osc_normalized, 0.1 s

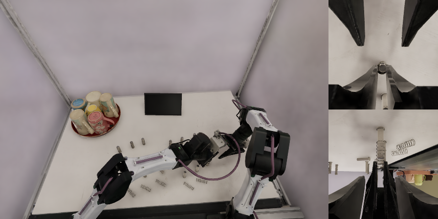R 272 -302 100, -18 48 -86, -94 -34 0, 46. L 257 -257 81, 27 -74 -62, -93 -36 2, 15. Camera -105 -46 859, 66 -1 -75, -5 -100 -3

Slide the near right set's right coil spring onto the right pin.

[0.000, 0.000, 0.000, 0.005, -0.002, 0.004, -0.05, 0.001, -0.001, 0.003, 0.000, 0.000, 0.000, 0.70]
